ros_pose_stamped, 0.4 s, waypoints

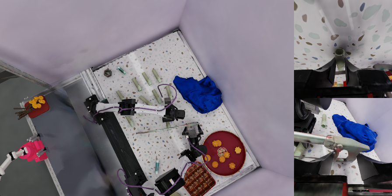R 492 -142 99, 47 87 -16, 86 -40 33, 72. L 380 -29 19, 3 1 -100, 91 -41 2, 25. Camera 219 -13 1434, 9 13 -99, 84 -54 0
right_pose: {position: {x: 0.4919, y: -0.1422, z: 0.0989}, orientation: {x: -0.578, y: -0.497, z: -0.603, w: 0.234}}
right_gripper: {position: 0.0720}
left_pose: {position: {x: 0.3805, y: -0.0295, z: 0.0190}, orientation: {x: 0.840, y: 0.543, z: 0.017, w: 0.003}}
left_gripper: {position: 0.0251}

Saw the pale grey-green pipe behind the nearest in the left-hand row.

right_pose: {position: {x: 0.5598, y: -0.1843, z: 0.0970}, orientation: {x: -0.578, y: -0.505, z: -0.607, w: 0.209}}
right_gripper: {position: 0.0304}
left_pose: {position: {x: 0.3787, y: -0.0377, z: 0.0150}, orientation: {x: 0.839, y: 0.543, z: 0.015, w: 0.011}}
left_gripper: {position: 0.0000}
